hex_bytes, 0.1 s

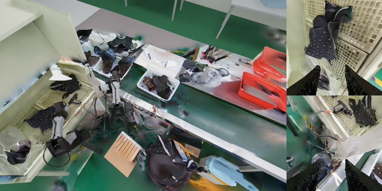R -337 1044 660, -69 72 4, -34 -37 86, 44. L -737 1115 446, -66 72 21, 70 70 -16, 46. Camera 1315, 0 86 51, 100 0 0

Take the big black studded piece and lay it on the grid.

done
